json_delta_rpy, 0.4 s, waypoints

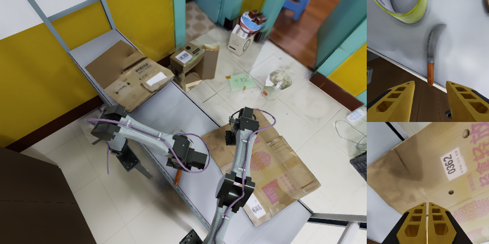R 447 -45 66, 7 4 -100, 73 -68 3, 0. L 169 39 95, -1 1 -100, 55 -84 -1, 52. Camera 63 -106 914, 29 33 -90, 75 -66 0

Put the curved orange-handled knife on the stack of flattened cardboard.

{"right": {"position": {"x": 0.3, "y": 0.1, "z": -29.8}, "rotation": {"roll": -1.3, "pitch": 2.2, "yaw": -0.4}}, "left": {"position": {"x": -10.5, "y": -9.5, "z": -39.8}, "rotation": {"roll": -0.4, "pitch": -0.1, "yaw": -0.1}}}
